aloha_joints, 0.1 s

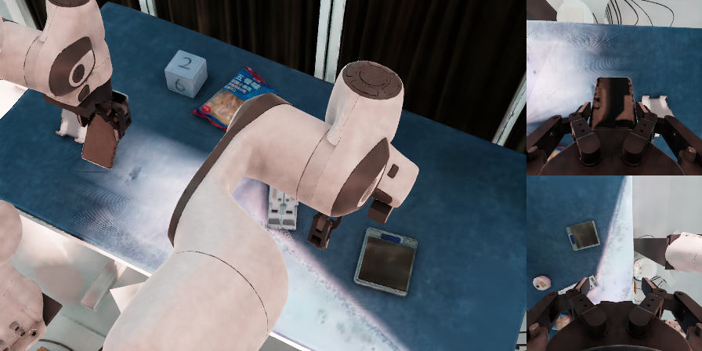R joints 1 -40 -1 -153 1 111 45, 325 -249 300, -3 3 -100, -100 1 3, 85. L joints 24 -11 -20 -157 -6 142 138, 374 282 126, -7 0 -100, -10 99 0, 73. Camera -158 -399 1193, 47 27 -84, 50 -86 0
[0.416, -0.187, -0.348, -2.736, -0.103, 2.486, 2.411, 0.85, 0.012, -0.707, -0.019, -2.675, 0.014, 1.943, 0.779, 1.00]

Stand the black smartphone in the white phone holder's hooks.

[0.436, -0.256, -0.279, -2.797, -0.125, 2.580, 2.522, 0.38, 0.012, -0.707, -0.019, -2.675, 0.014, 1.943, 0.779, 1.00]
